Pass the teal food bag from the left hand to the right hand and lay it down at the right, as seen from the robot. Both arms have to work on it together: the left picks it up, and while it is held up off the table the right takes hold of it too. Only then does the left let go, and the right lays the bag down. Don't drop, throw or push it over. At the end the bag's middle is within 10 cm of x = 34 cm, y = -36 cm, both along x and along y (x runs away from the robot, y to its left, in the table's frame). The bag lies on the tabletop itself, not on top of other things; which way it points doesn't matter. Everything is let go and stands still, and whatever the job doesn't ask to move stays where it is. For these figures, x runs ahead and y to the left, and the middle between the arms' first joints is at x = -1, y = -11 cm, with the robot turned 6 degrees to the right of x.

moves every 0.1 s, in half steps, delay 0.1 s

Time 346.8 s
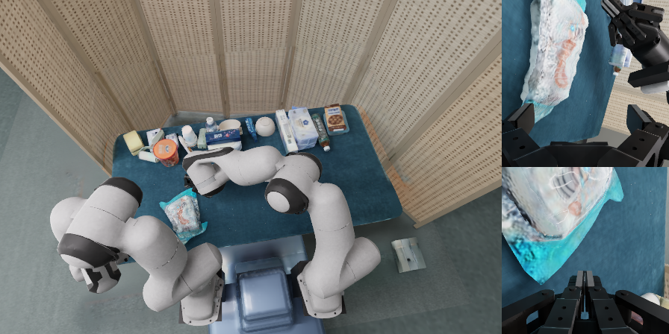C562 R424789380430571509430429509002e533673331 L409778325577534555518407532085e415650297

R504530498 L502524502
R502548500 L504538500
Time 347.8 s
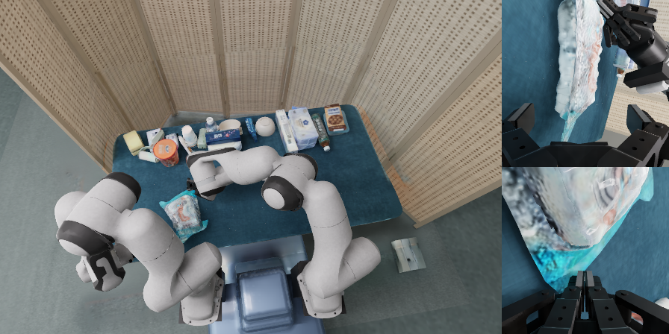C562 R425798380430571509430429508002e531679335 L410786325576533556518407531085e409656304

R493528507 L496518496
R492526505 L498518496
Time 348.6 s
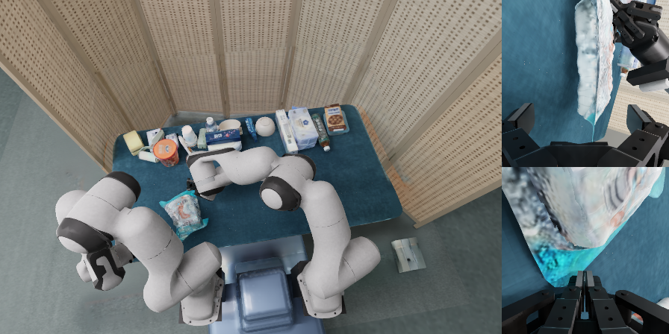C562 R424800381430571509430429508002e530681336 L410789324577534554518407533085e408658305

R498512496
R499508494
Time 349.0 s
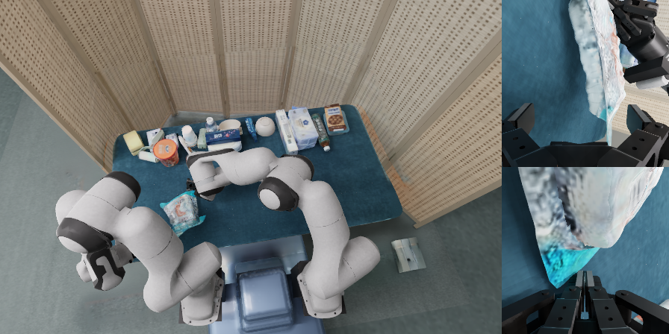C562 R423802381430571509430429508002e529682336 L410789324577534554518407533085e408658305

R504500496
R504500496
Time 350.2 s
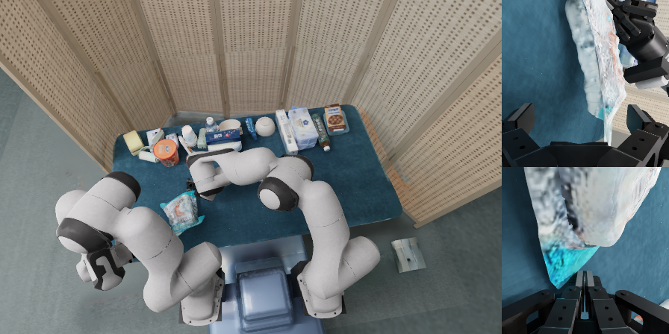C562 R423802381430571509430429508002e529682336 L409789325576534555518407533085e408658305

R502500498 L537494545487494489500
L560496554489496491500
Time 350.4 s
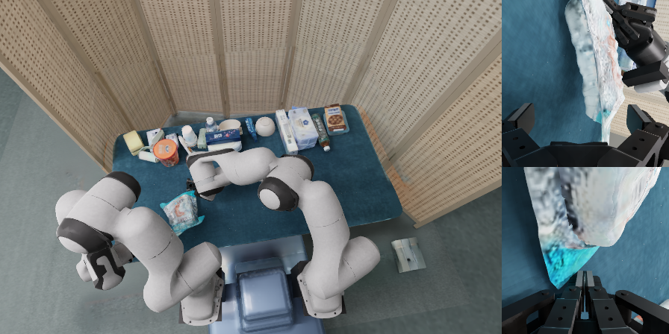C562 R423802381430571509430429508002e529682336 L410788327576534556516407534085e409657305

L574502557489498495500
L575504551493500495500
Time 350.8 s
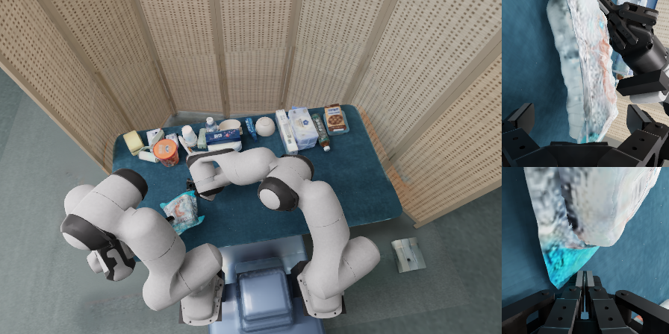C562 R423802381430571509430429508002e529682336 L418788334576533556513408536085e412656307

L538502518499500490500
L523502510499500492500
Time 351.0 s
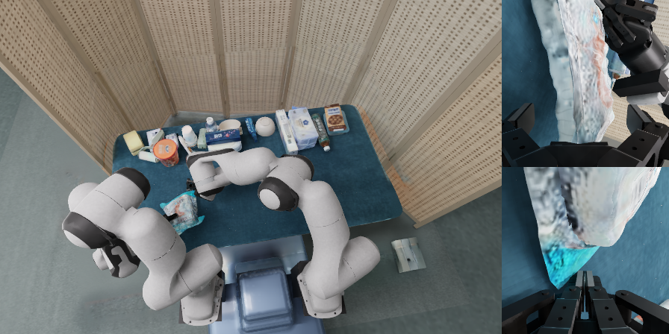C562 R423802381430571509430429508002e529682336 L421788337577531556512407535085e413656307

L515504505
L512504503
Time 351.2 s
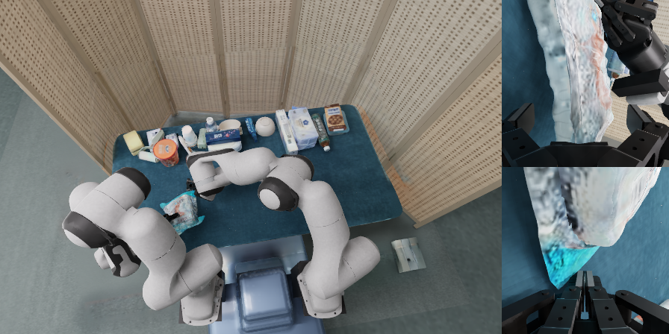C562 R423802381430571509430429508002e529682336 L422788337577530556511407535085e413656308

L512504503
L512504503
L512504503
L510504501
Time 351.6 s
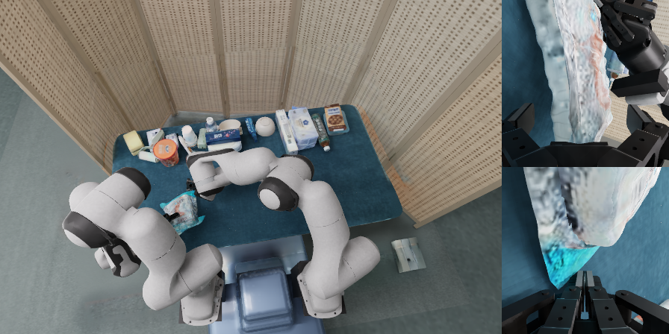C562 R423802381430571509430429508002e529682336 L423788337577530556511407535085e413656308

L506506499
L504506500
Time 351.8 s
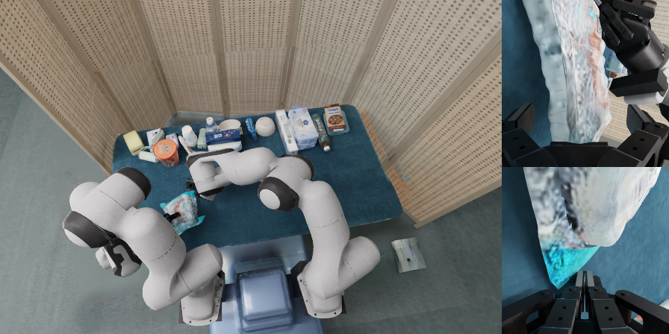C562 R423802381430571509430429508002e529682336 L424788338577529556510407534085e413656308

L500506500
L498504500
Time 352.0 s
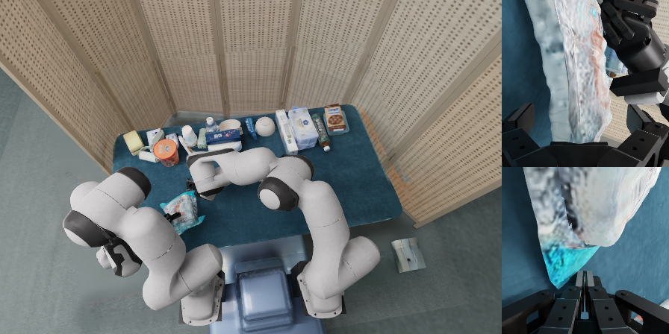C562 R423802381430571509430429508002e529682336 L424788337578529556509407535085e413656308

hold
L496500502
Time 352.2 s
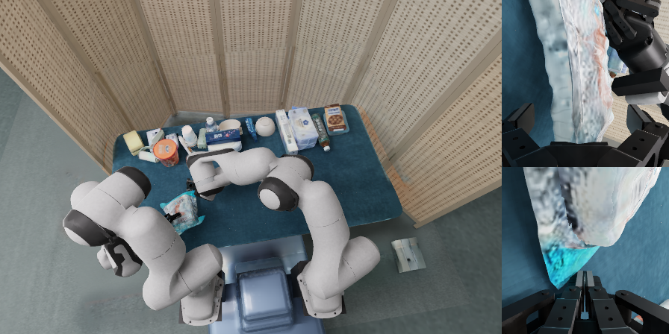C562 R423802381430571509430429508002e529682336 L424788337578528556509407535085e413657309

L494500503
L494500503
L496500502
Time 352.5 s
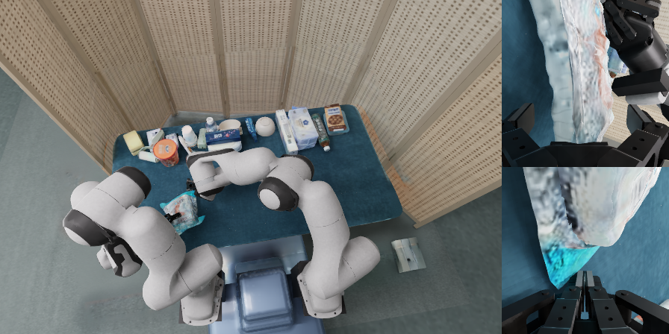C562 R423802381430571509430429508002e529682336 L424788337578529556509407535085e413657309

hold
hold
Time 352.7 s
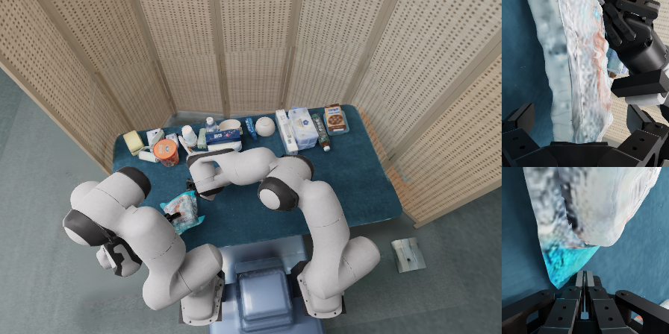C562 R423802381430571509430429508002e529682336 L424788338578529556509407535085e413657309

hold
hold
R502496500 L502500498500500500460
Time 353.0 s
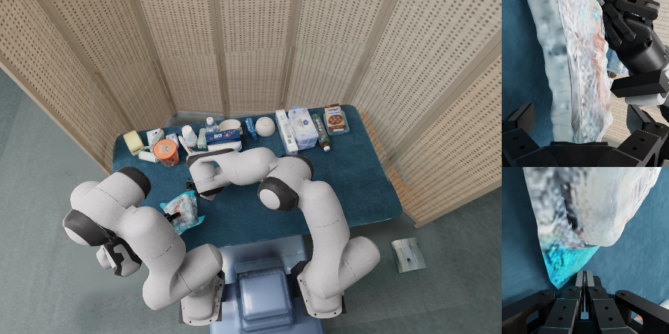C562 R423802381430571509430429508002e529682336 L424788338578529556509407535085e413657309

R504492500 L502500498500500500460
R518476496498498504499 L502500500500500500460
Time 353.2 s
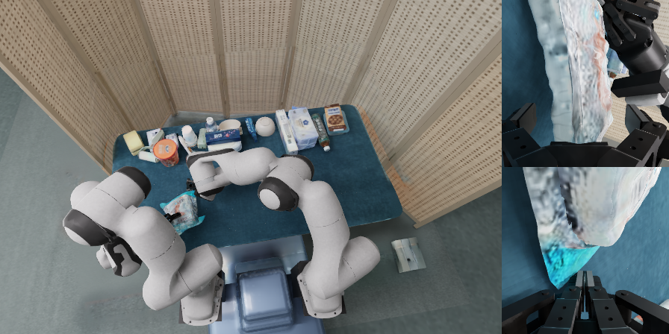C562 R423802381430571509430429508002e529682336 L424788338578529556509407535066e413657309

R530460495499496510499 L500500500500500502460
R560434492498492522499 L500492500504502502460
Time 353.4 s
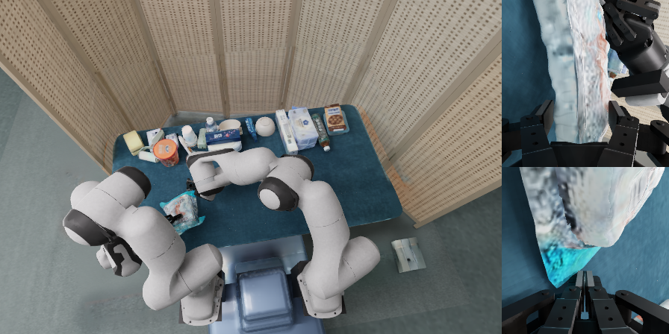C562 R423802382429570509430429508002e529682336 L424788338578529556509407536046e413657309

R589412485499488532499 L500486500508502503460
R625392479498484544499 L500468500520506504467
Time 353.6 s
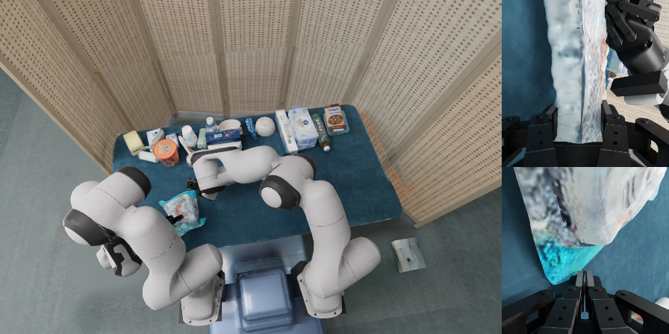C562 R425800382423564506436423507002e533680337 L424788338578528556508407535033e413657309

R650382473499482550499 L500454500533508507467
R663380466499482552499 L508436501541514504467
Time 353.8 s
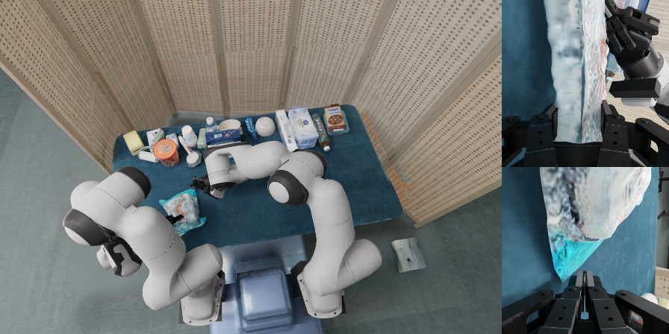C562 R430796382417556504444417505002e539676338 L424787338578527557509406532033e412657309

R667386459499482550499 L516426500542522502490
R662392450501480548499 L533420505538532496490
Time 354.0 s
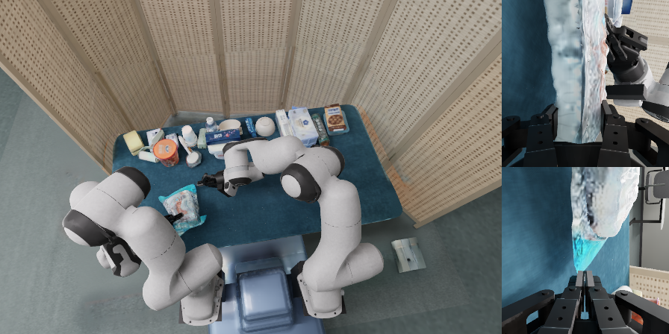C562 R444787383408539500461408504002e551669338 L425783339580520557510402520033e412657309

R653400442501476548499 L547420509531540491490
R639412442500476542499 L554426515525544489490
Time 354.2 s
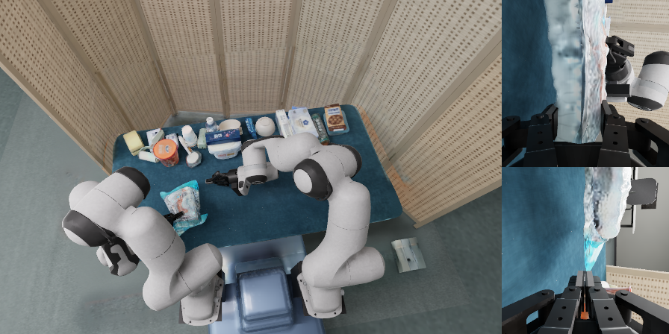C562 R452782382404529498471404502002e558667338 L427779340583515554509401513033e412657309

R625422445500478538499 L556432513521546488490
R597438450499482528499 L545446506515538492490
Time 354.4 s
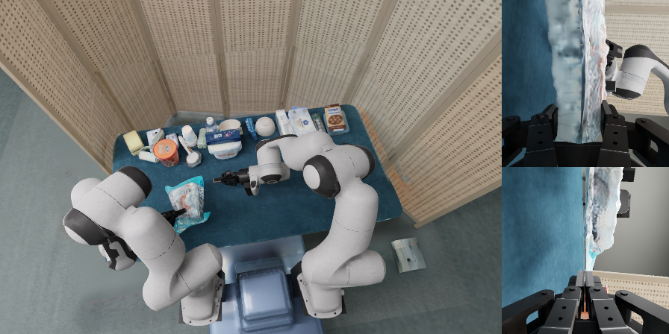C562 R462776380402516494484401500002e564665338 L431774343588508546505400507033e413657310

R572450453498484520499 L534458501510532495490
R544464455499486508499 L519472492506522499490
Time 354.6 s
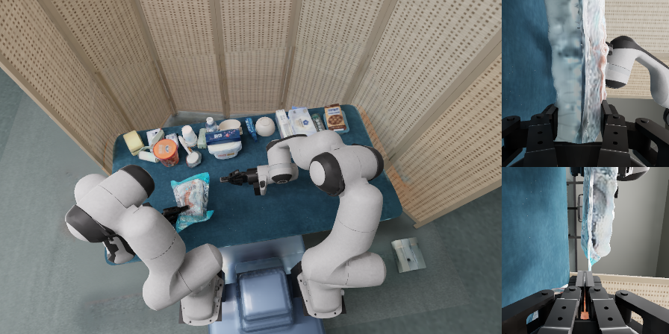C562 R470772380401506491494400500002e570665339 L435771345593503538502400502033e414657311

R524474457500488502499 L509480485504514500490
R514480458500488498499 L502484482502510502490
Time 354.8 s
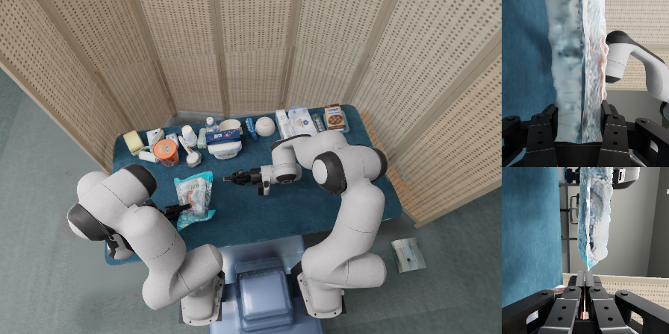C562 R471771379401504491496400500002e571665339 L436770346594502535502400501033e415657312

R514482460500490496499 L500486480500508502490
R514484460500490496499 L500486482500508502490
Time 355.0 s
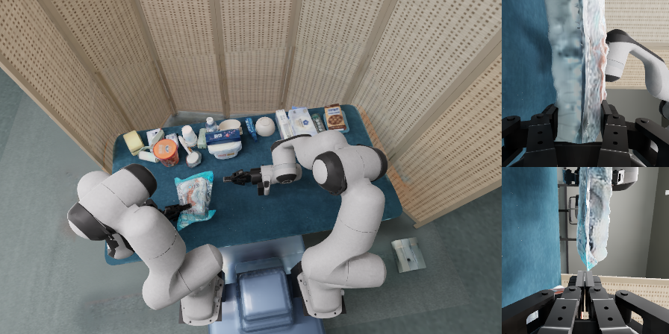C562 R471771379401503490497400500002e571665339 L436770345594502535502400501033e415657312

R514484460500490496499 L500486482500508502490
R513484467498492496499 L499486486
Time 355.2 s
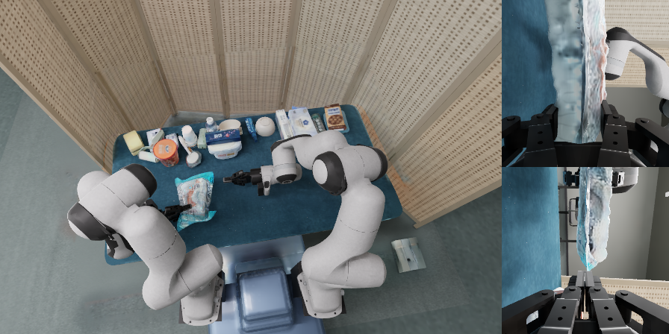C562 R471771378401504489496400500002e571665338 L437770344594502533502400501033e415657312

R512484479498494496499 L497486492
R509486491 L496488496
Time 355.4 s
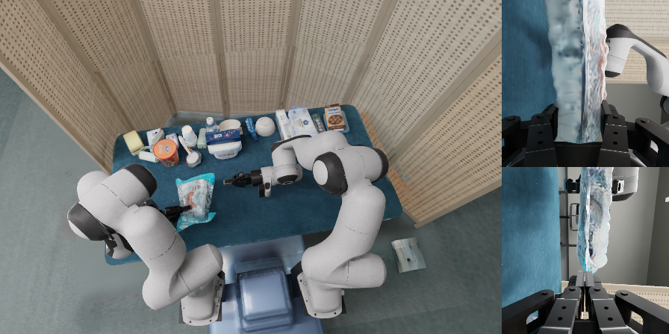C562 R472770374401505486496400499002e571663337 L437769343595502531502400501033e415657311

R506490499 L496490498
R502496504 L498494498
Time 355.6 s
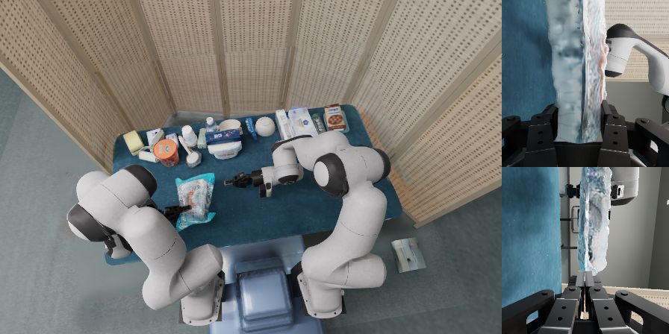C562 R473769374401505485495400499002e571662336 L436768343595503531503400500033e415656310

R498502504
R496506502 L504502498
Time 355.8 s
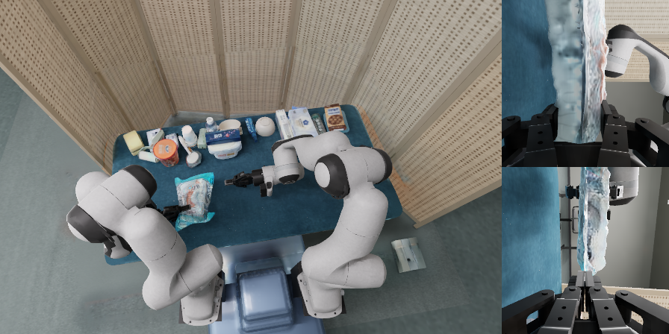C562 R473768374401506485494400500002e571661335 L436768343595503531503400501033e416656310

R496506502 L506502497
R496506502 L506502497
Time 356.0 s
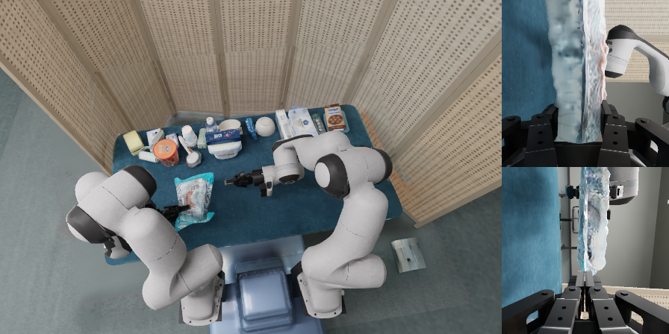C562 R473768374401506485494400500002e571661335 L436768343595503531503400501033e416656310

R496506502 L504502500
R496506502
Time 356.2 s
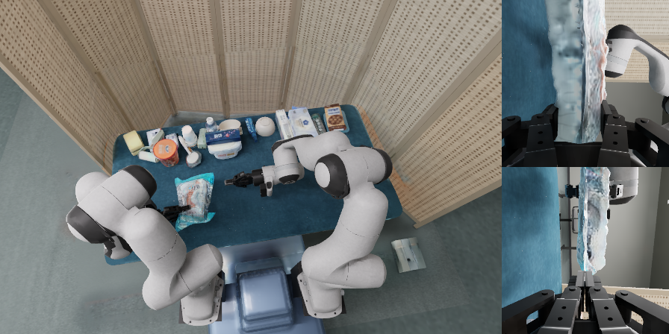C562 R473768374401506485494400500002e571661335 L436768343595502531502400501033e416656310

R496506502
R496506502
